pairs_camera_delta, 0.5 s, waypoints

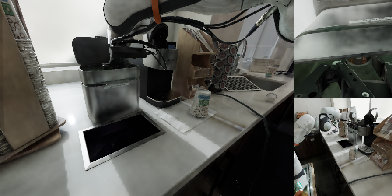R -133 -70 559, -14 82 55, -86 17 -47, 49. Camera 313, 3 -91 -42

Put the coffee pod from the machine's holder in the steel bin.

position x=-7 y=+22 z=+12 rotation rx=-1.0 ry=-0.1 rz=+1.4 grip=-14
